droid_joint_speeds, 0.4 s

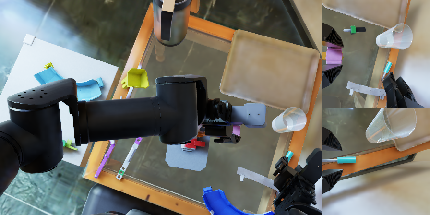R joints 17 -4 -7 -93 -18 42 -10, 312 -324 74, 48 -14 -87, -28 -96 0, 32. L joints -37 9 -76 -75 16 47 -21, 348 -136 145, 7 -50 -86, -98 -19 3, 31. Camera 172 16 1086, 18 6 -98, 31 -95 0

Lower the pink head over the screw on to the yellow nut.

[0.00, 0.00, 0.00, 0.00, 0.00, 0.00, 0.00, 0.67, -0.05, -0.01, -0.09, 0.08, 0.11, -0.08, 0.06, 1.00]
